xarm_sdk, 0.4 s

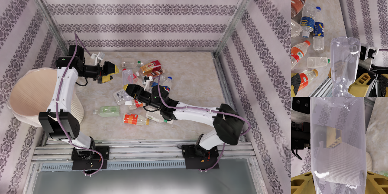R 254 92 266, 50 87 -6, 30 -24 -92, 48. L 309 156 311, 17 -89 -43, -23 -46 86, 92. Camera -181 25 950, 49 -3 -87, -3 -100 2
right.set_servo_cartesian([253.6, 92.1, 266.3, -93.9, -22.1, -28.3])
right.set_gripper_position(438)
left.set_servo_cartesian([308.9, 155.9, 311.4, 116.7, -16.4, 2.9])
left.set_gripper_position(841)

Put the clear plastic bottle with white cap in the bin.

right.set_servo_cartesian([253.5, 91.9, 267.0, -93.8, -22.1, -28.4])
right.set_gripper_position(213)
left.set_servo_cartesian([306.1, 134.9, 307.4, 117.5, -18.1, 1.8])
left.set_gripper_position(850)
